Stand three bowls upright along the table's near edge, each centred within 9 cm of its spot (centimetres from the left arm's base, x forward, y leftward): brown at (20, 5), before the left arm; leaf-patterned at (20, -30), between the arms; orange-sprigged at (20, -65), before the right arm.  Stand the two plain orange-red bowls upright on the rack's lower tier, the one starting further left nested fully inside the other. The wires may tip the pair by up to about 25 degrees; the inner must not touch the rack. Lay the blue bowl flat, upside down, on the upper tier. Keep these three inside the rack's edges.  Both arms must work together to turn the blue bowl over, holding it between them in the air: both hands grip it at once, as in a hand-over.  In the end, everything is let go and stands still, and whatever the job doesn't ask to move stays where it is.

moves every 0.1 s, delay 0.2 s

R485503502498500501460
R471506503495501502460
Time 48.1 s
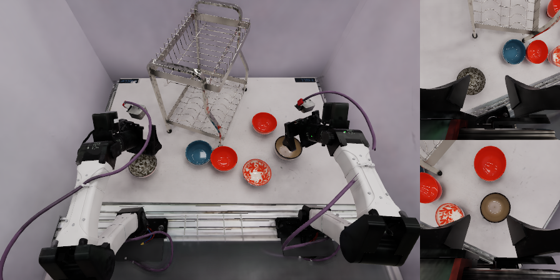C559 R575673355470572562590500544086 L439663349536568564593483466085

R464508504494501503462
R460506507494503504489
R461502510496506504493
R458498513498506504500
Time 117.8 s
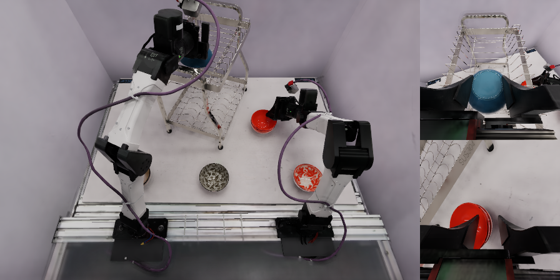C559 R567698404453554570588532534045 L486607411535526590593501463069

R497518495 L498515509
R498512497499501499460 L498513508
R499504499500501500460 L499508507
R500499501501501500469 L501506505500500500517
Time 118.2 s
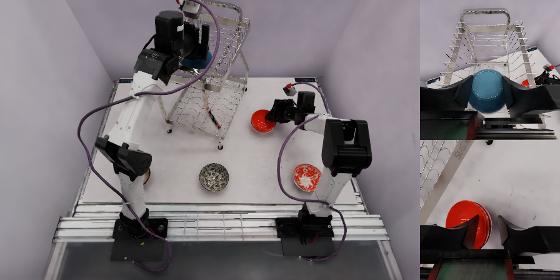C559 R566703402454556568588533533032 L485609412535528589593501464069

R500499499500500500481 L503504503500501500517
R500500499500500500481 L503505503500501500515
R500500499500500500481 L501510500
R501484503503500500490 L498502495497500501500
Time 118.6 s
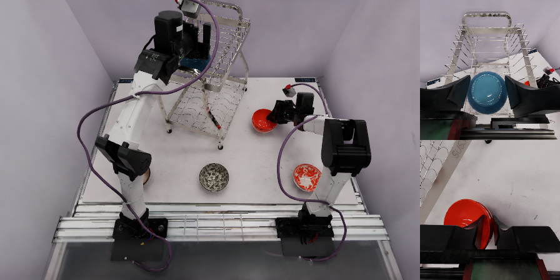C559 R566703403454556569589532533020 L485608413535525590593500464084

R501468507505499499490 L496488490498500501500
R497454510507500501490 L493476484501500500500
R493440513509500502490 L491472481503500500500
R484432516511500503483 L490485478500500501500
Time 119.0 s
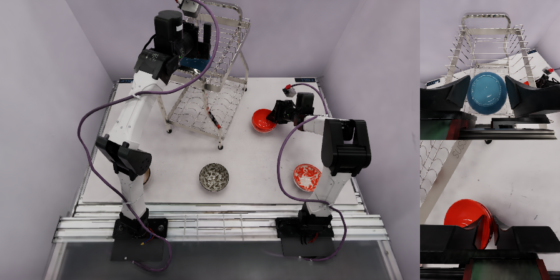C559 R566702403454556569589533533020 L485606413536524590593500463085

R475428518511500505483 L489487473500500502500
R470427517511500506483 L487481468501500502500
R467429516510500507490 L484474461502500501500
R468431514509501508490 L483470456503500500500
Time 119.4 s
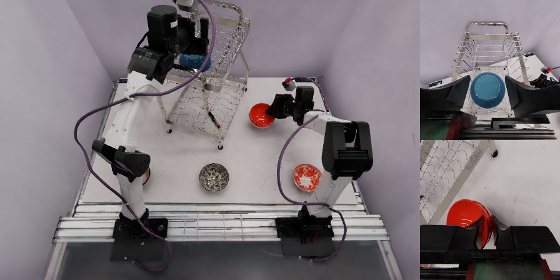C559 R560691406453552572588532534018 L483601408536522591593500463085

R468432513509502508490 L483474453
R464436513509502508490 L483479451501500501500
R461439513509502507490 L484483452
R459443513508501507490 L484490453499500502500
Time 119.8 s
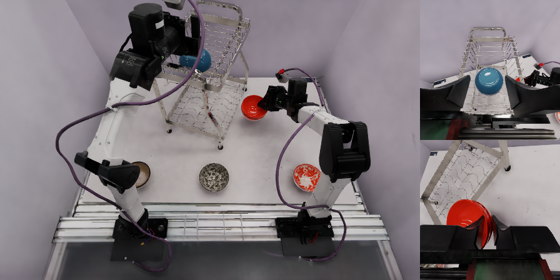C559 R550682408451548573587536535018 L478590396536516592593499463085

R457451514508501507490 L484492453
R457462515507502506490 L485497452
R457473515506502505490 L486500452497499502500
R456482517506503505490 L490504466497499502500
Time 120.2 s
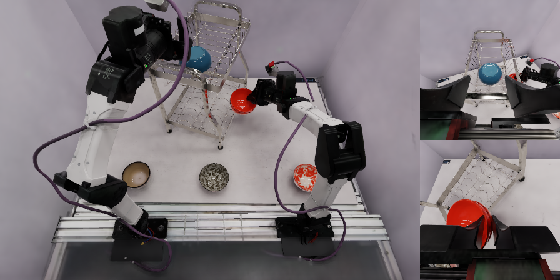C559 R538674410448544574585537538018 L472585385537513592593499463085

R456484518507503504490 L494507480497499503500
R457480519509503505490 L498511493496498503500
R456477521511503504490 L501515500495498503500
R458475521512503503490 L502515500495499503500
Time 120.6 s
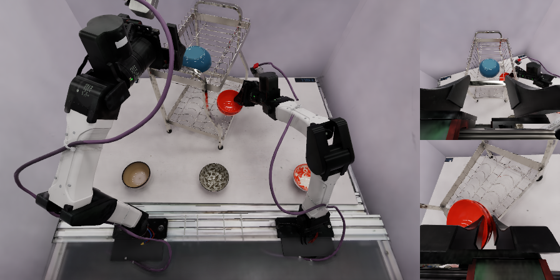C559 R524678411448546572585538537018 L469582375537511592593499463085

R462474520513503503490 L502514500495499503500
R471473519512503503490 L502511499496499503500
R484477516510503503490 L501509500497499502500
R493478516509503504490 L500506501
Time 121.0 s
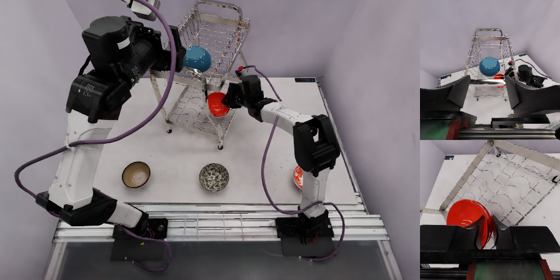C559 R510683412449546573586535538018 L469584374536514592593500463085

R498479514508502504490 L500504502
R498481513507502505490 L500502502
R498484511506501504490
R498487510506501504490
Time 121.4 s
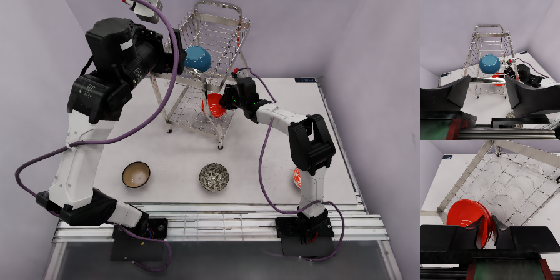C559 R509684413450545574587533537018 L469585374535516592593500464085

R499489508505501504490
R499490508505501503490
R500491507504501503490
R499489508505501503490
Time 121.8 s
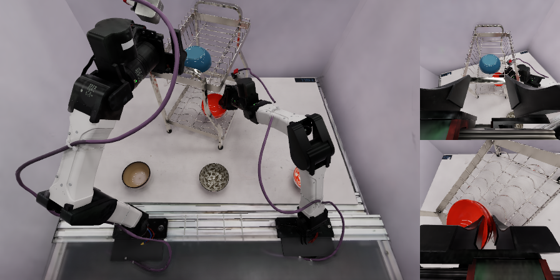C559 R509685413451545574587533537018 L469586374535516592593500464085

R499487508505501504490
R499485508505501504490
R498484509505501504490
R498483509505501504490
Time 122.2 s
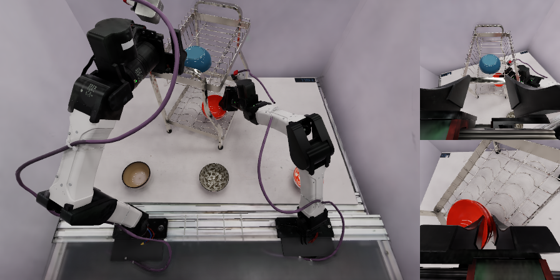C559 R510687413451546574587533537018 L469586374535516592593500464085

R498483509505501504490
R499484508505501504490
R499486507504500503490
R499488505503500502490
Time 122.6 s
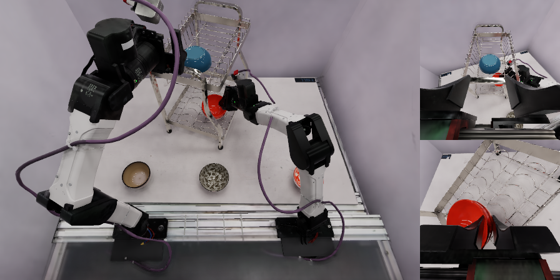C559 R509686413450544575586534537018 L469586374535516592593500464085

R499491503
R499493502
R499493502
R499493502
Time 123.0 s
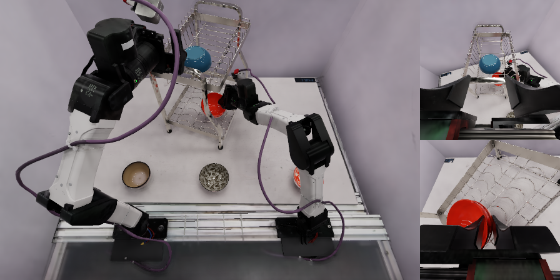C559 R509685414450542576586534538018 L469586374535516592593500464085

R499494502
R500497501
hold
hold
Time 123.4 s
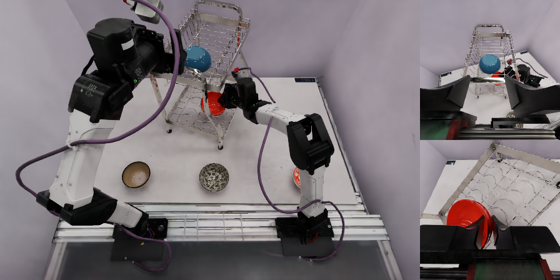C559 R508683415450541576586534538018 L469586374535516592593500464085

hold
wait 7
R496507498496500497490
R492512497493500495490
R491516498492500494490
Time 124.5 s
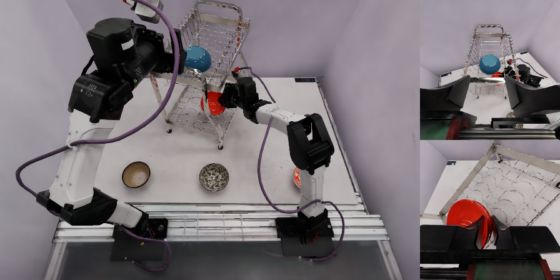C559 R509683415450541576586535538018 L469585375535516592593500464085

R492522497491500494490
R494526494492501494490
R495525493494500495490
R496518494496501496490
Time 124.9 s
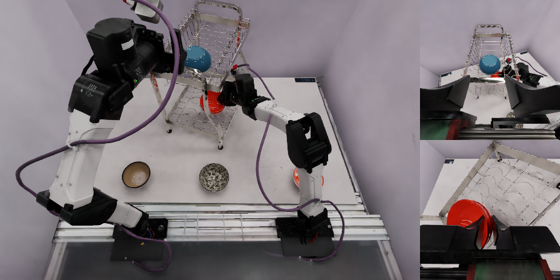C559 R508683416450545574586534537018 L469585375535516592593500464085

R496512496498501497490
R496510497
R496510496
R496510496
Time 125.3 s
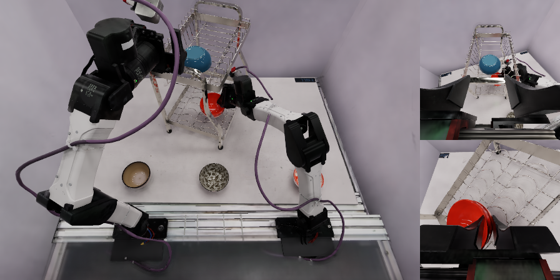C559 R508686415451548573587534536018 L469585375535516592593500464085

R496510496
R496510496
R498509497
R501507499499500499529
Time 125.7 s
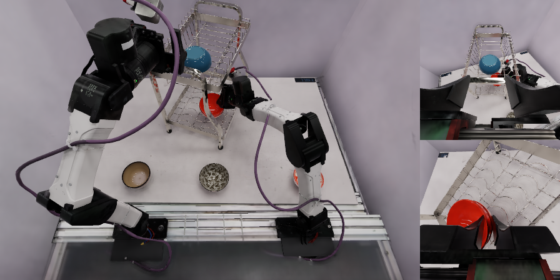C559 R506687415452549573588533535018 L469585375535516592593500464085

R502505500499500500529
R502505499499500500526
R502505499
R502505500
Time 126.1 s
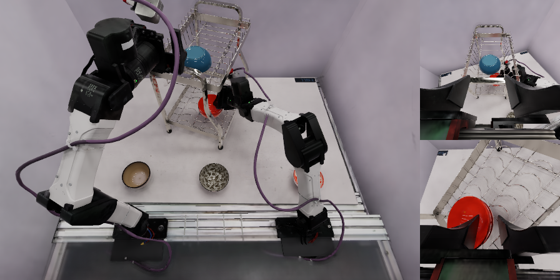C559 R506688414452550572588533535046 L469585375535516592593500464085

R502505500
R504499500500499500500
R506493499501498501500
R517475495504494503500
R528458491507489506500
R542443485510485508500
R547426481514482510500
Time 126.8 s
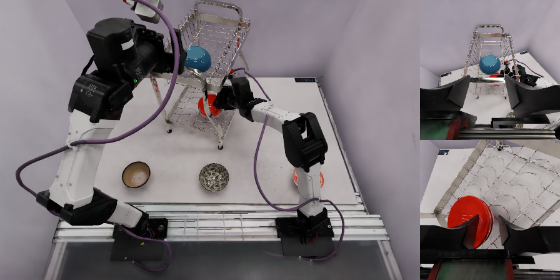C559 R508689413449550570586535537046 L469585375535516592593500464085

R530436483514485508500
R525443476514482507500
R525453470513480507500
R526465467510480506540
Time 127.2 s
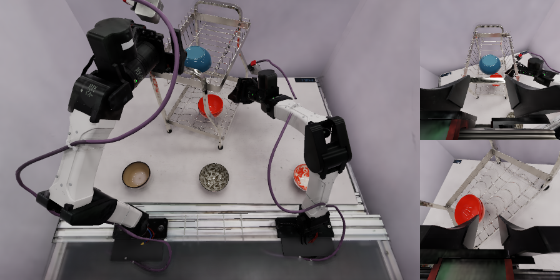C559 R522673412441538571580538546046 L469585375535516592593500464085

R526466474510484505540
R518468479510487504529
R508475479509488503500
R505481480507489502500
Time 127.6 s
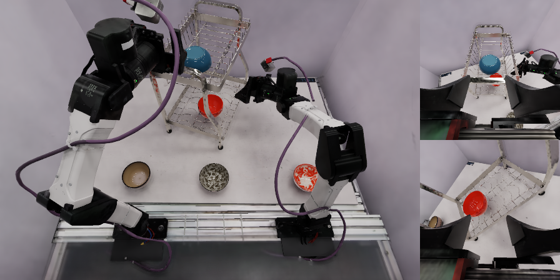C559 R532664407430529565571539559085 L469585375535516592593500464085

R505483483506491502500
R508483486506493501500
R508483486506494501500
R508484486505494501500
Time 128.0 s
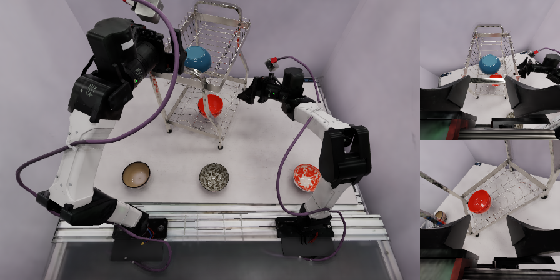C559 R533662404425525561565539565085 L469585375535516592593500464085

R508484486505494501500
R506486488505495500500
R504488489504496500500
R501490489504496500500
